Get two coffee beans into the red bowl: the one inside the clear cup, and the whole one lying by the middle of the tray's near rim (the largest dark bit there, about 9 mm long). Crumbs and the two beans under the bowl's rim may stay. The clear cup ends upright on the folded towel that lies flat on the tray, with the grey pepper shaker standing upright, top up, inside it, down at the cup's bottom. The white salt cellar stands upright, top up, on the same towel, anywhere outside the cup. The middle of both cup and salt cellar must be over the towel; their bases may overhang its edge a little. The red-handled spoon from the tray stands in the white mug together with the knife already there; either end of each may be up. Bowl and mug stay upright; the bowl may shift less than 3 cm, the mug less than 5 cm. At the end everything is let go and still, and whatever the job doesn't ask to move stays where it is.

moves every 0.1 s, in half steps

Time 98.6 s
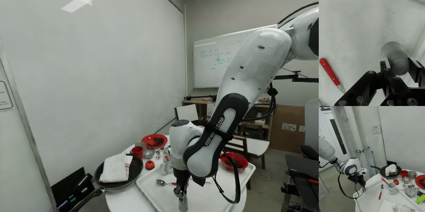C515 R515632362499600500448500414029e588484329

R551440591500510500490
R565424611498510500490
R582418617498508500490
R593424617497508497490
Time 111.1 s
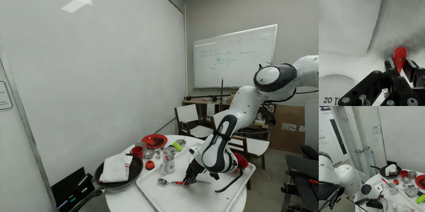C515 R525655403446584505487498401016e617518382

R553428491
R535446489
R523458489
R515466489
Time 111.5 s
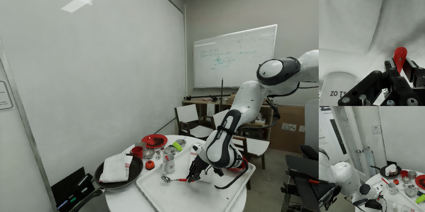C515 R528651402447584505487497401016e620513384

R513468495
R513472495
R513480495
R510490494
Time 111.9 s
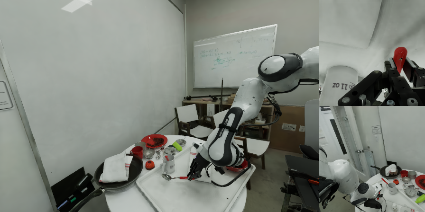C515 R530647402446584506488499401016e621509384

R505498495
R501504496
R498506500
R496504501
